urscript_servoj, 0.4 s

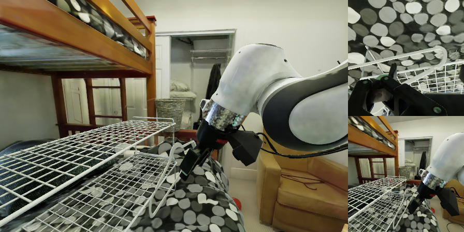R joints 17 -28 27 -159 8 158 15, 359 294 283, 38 16 -91, -37 93 1, 88. Camera 71 528 514, 84 -51 -18, -51 -86 1
servoj([0.2904, -0.4843, 0.4771, -2.7735, 0.1310, 2.7574, 0.2689])
rq_move(0)

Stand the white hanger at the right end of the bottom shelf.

servoj([0.2186, -0.3311, 0.5697, -2.6963, 0.0442, 2.8194, 0.3331])
rq_move(126)
